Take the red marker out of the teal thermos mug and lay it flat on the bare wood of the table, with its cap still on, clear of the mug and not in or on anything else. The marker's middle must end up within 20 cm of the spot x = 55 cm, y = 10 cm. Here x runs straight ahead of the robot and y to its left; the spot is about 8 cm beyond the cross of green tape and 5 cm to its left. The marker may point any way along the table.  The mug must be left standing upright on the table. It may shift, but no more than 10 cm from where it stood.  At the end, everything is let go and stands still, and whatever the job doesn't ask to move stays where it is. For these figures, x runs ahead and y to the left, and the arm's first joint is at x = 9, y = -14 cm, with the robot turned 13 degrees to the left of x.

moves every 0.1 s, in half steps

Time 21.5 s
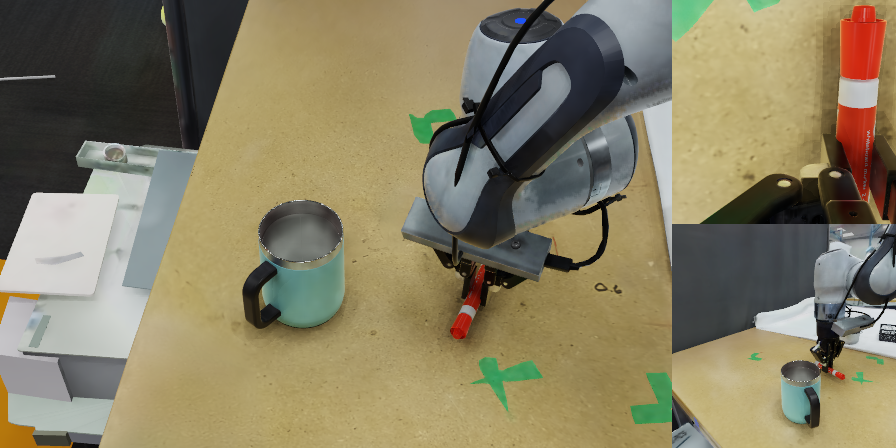C548 R535718416499600498409500542016e564565347

R499504509507500500490
R499504506
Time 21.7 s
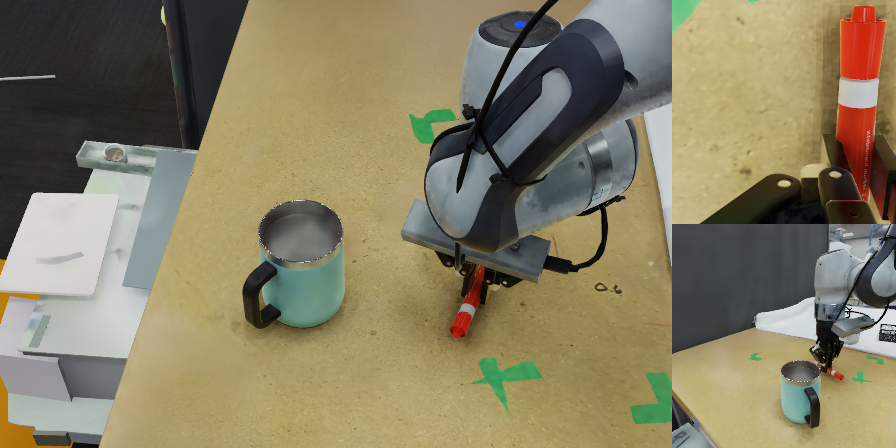C548 R535718416500600500409500542016e563566347

hold
hold
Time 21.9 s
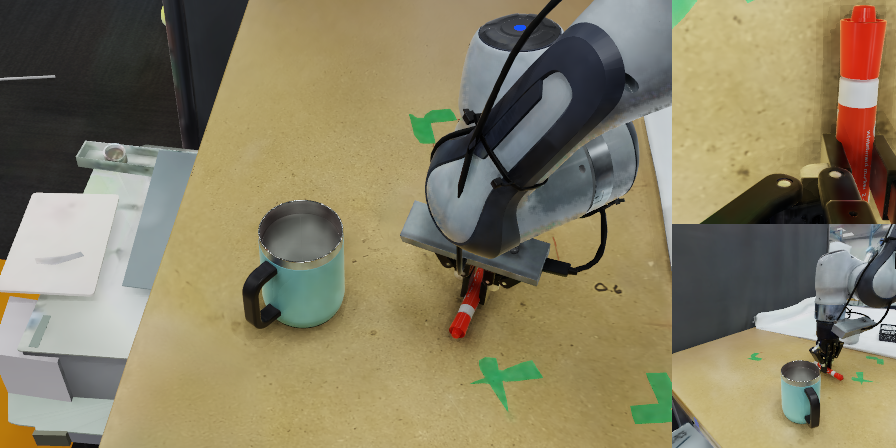C548 R535718417499600500409499542016e563566347

hold
hold
